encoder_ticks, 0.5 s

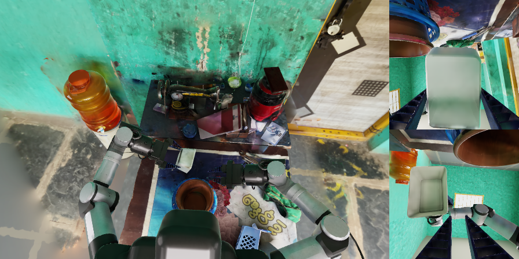R joints -53 -82 55 -103 -162 47 -10, 367 -85 277, 10 91 -40, -99 6 -11, 23. L joints -64 43 -30 -54 120 87 -2, 452 49 248, -12 -87 -48, 98 -19 9, 80. Camera 25 -50 1274, 50 3 -87, 4 -100 -1
1445,1110,2677,874,210,2585,1939,23,1316,2543,1704,1435,3419,3042,2029,80

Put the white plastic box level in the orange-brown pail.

1542,1145,2596,859,191,2528,1956,23,1373,2519,1743,1404,3473,2998,2002,39
